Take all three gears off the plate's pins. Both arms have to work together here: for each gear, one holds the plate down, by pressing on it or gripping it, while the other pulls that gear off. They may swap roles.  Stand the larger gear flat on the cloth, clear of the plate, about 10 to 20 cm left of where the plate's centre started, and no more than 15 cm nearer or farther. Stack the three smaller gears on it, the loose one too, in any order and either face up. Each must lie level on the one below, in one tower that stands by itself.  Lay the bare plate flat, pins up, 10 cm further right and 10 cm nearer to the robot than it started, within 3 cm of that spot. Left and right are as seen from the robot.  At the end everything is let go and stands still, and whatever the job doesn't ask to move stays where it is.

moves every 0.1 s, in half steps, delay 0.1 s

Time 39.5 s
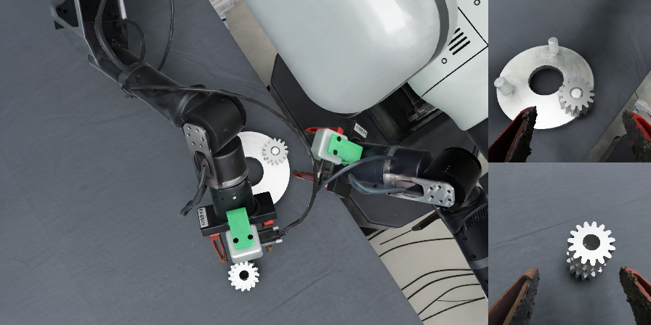C582 R497728252517568429403500477059 L519732290422558525530500595061

R453534638494504498500 L490502505
R453542641497506498500 L485504498
R462544620499506497500 L483506494
R465544603502506497500 L483506494
R474536571504506498500 L481506500
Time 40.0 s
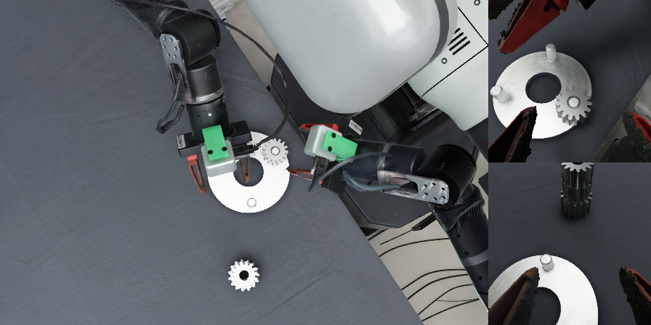C582 R489731278518561423403499477059 L516731291422557525531500595061

R483528549 L479506503
R493516526 L485504502
R499508513 L493504500
R498504506 L499508497
R501502503 L501506498
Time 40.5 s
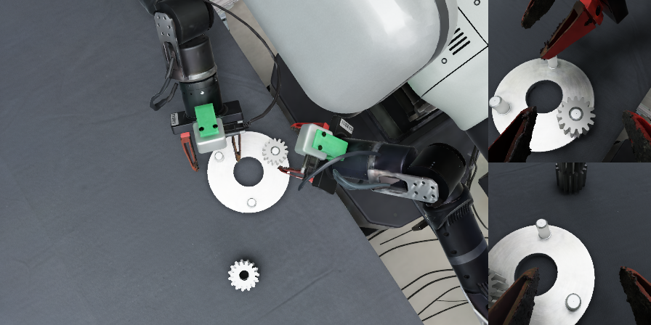C582 R486735286516562423402500479059 L513731291422557525531500595061

R501502503 L499506497
L498504499
L498504499
hold
hold
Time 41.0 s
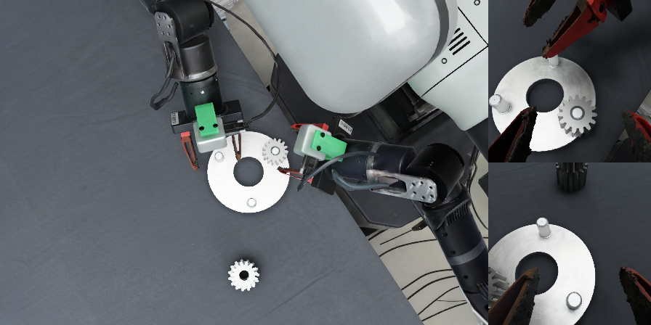C582 R486735286517562423402501479059 L513732291422558525531500595061

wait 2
R501516487 L488514504
R504532474 L475528510
R505560473 L472550511
R512574477 L476564511
R511566490 L489556502
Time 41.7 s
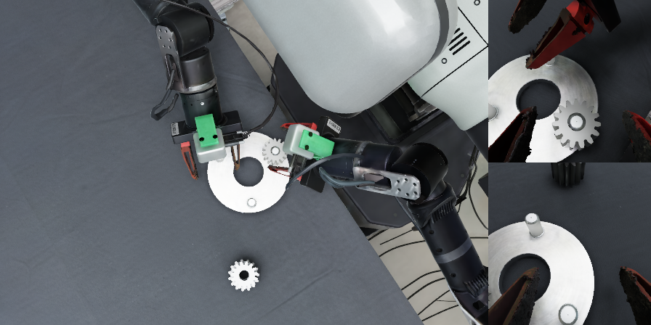C582 R485745282516562423402499480059 L509741293423558525531499595061

R512544496 L494538498
R508520495 L497514501
R504510498 L498504499
hold
hold
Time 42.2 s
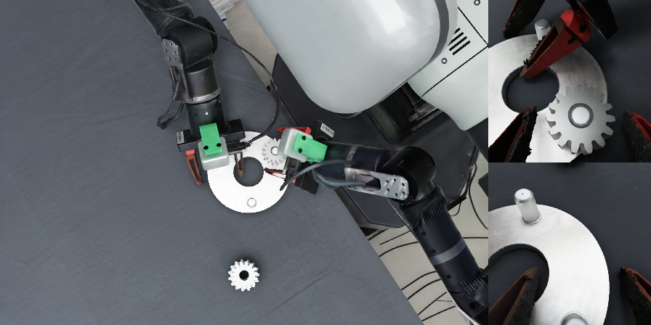C582 R487750282517561423402500479059 L509746293423559525531500595061

hold
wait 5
R497502501502500501470 L500500500500500500467
R497502501502500501470 L500500500500500500467
R497502501502500501481 L500500500500500500479
R497502501500500500483 L502500501500500500486
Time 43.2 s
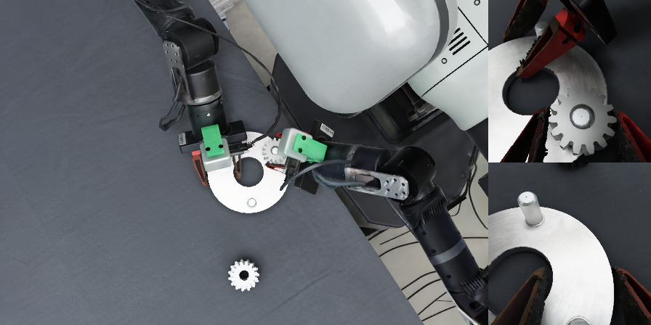C582 R488750281517561423402501479046 L508746293423558525531500595042

R497502501500500500483 L502500501500500500486
R497500501500500500483 L500500500500500500486
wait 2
L496486502
L491474504
L490454505
L490440505
L492428495
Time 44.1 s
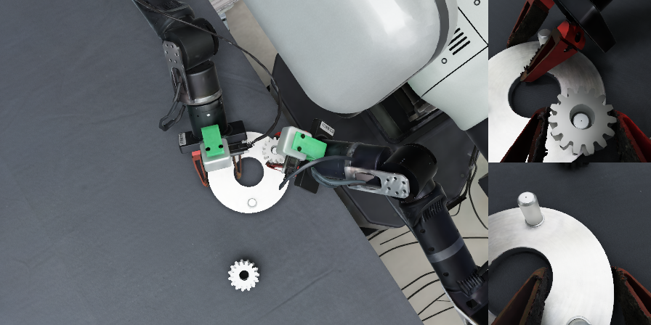C582 R488750281517561423402501479046 L508742293424560524530500595042

L489420484
R499482502 L487430438502504504490
R499464502 L488446400501508503490
R506454539 L489464363493506503490
R516446572494498501490 L493474358493506503490
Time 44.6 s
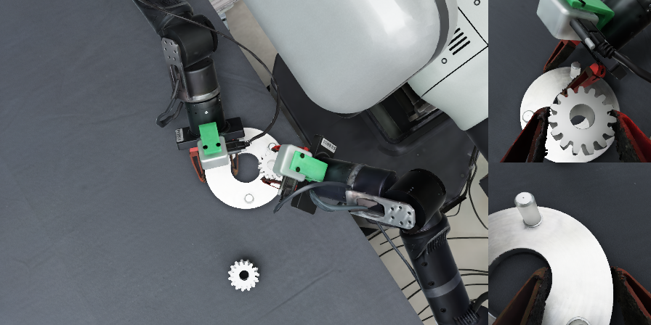C582 R486749284515564425402500480045 L506728281424558529534497594042

R526458601494498498486 L494478364496506502490
R532476615496498495486 L494482364494504501490
R530490609496498495486 L495488381493502500490
R529496601496498495490 L496490401
R527502566497498493490 L496492436
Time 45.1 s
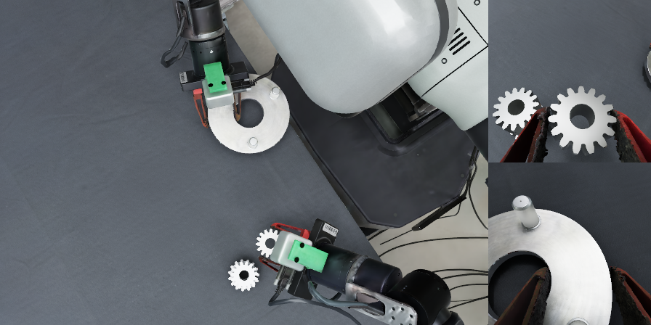C582 R488745307513564424402498481044 L505724253425558532539499592042

R525504535497496493490 L496494457
R521494504493496496490 L496496483
R520486491493496496490 L497496493
R518484490493498496490 L497496498
R516484489493498496490 L496496500
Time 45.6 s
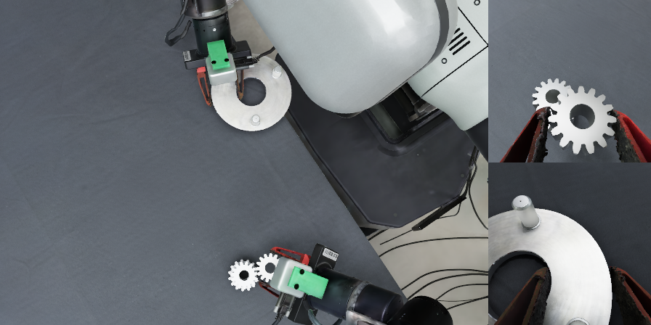C582 R489748315514565425402498481044 L505724246425559531538500593042

R516484489493498496490 L496496500
R516482489493496496490 L496496500
R515484488493496496490 L498496499
R511486490495498497490
R509490494
